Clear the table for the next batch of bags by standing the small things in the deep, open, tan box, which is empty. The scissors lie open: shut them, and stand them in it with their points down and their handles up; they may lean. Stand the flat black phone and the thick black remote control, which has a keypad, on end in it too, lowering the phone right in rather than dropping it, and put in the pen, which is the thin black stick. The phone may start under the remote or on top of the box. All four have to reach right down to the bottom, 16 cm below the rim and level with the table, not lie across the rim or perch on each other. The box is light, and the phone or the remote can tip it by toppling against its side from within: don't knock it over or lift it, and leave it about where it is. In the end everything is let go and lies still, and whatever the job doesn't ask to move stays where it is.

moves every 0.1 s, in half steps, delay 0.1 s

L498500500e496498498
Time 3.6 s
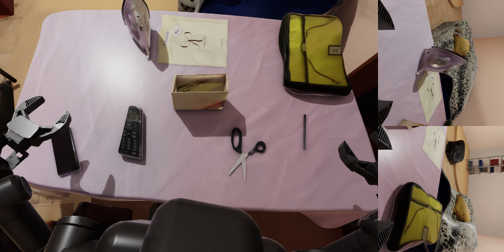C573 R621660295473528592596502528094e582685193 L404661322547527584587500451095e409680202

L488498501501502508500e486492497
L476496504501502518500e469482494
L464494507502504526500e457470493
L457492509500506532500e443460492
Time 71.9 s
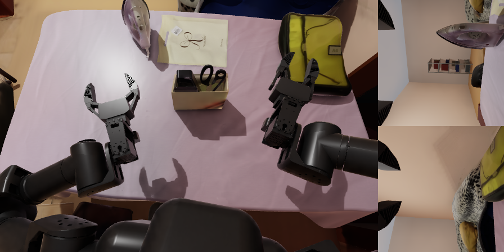C573 R577633339542509590409505542045e619593245 L442646336470504595405501470095e385657240

done
